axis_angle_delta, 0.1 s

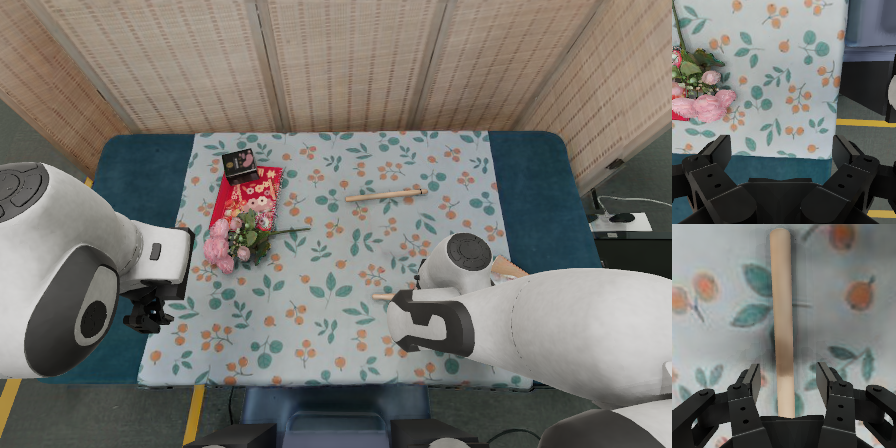R 372 -231 33, 0 1 -100, -100 4 0, 48. L 334 248 311, -1 2 -100, -100 2 1, 85. Camera 194 -26 878, 41 0 -91, -3 -100 -1

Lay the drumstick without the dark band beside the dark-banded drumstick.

right position: 0.4 0.0 -0.9; rotation: -0.52 -0.16 0.84 0.6; gripper: 4.8
